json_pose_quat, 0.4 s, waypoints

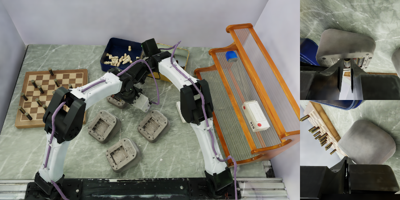R 458 54 80, 11 71 -69, -38 -62 -69, 0. L 403 56 59, 28 -9 -96, -81 51 -29, 14. Camera -171 -6 968, 51 -5 -86, -2 -100 5
{"right": {"position": [0.458, 0.054, 0.080], "rotation": [0.390, -0.899, 0.198, 0.024], "gripper": 0.000}, "left": {"position": [0.403, 0.056, 0.059], "rotation": [0.100, -0.482, 0.864, -0.110], "gripper": 0.014}}

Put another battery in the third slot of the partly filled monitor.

{"right": {"position": [0.452, 0.039, 0.055], "rotation": [0.375, -0.904, 0.204, 0.027]}, "left": {"position": [0.404, 0.060, 0.060], "rotation": [0.105, -0.484, 0.862, -0.108], "gripper": 0.029}}
